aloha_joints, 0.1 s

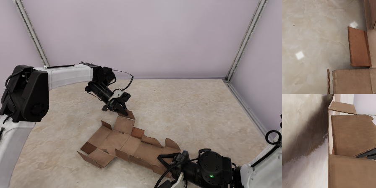R joints 69 103 15 69 14 -88, 170 -67 70, 55 77 -32, 15 28 95, 1. L joints -26 139 116 -65 52 95, 367 71 87, -34 -72 -61, -87 49 -10, 1. Camera -86 4 580, 76 0 -65, 0 -100 0
[-0.460, 2.432, 2.027, -1.136, 0.913, 1.658, 0.01, 1.211, 1.795, 0.257, 1.205, 0.251, -1.534, 0.01]

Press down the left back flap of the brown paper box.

[-0.459, 2.425, 2.019, -1.105, 0.917, 1.660, 0.00, 1.215, 1.794, 0.254, 1.205, 0.274, -1.531, 0.00]
